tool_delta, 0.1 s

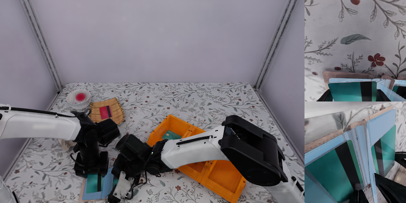R -145 647 354, -67 73 14, -71 -69 14, 0. L -216 641 354, -8 100 -3, 99 8 8, 55. Camera 668, -1 65 76, 100 2 0

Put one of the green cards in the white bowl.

R501488503505500501500 L497490481500499500497
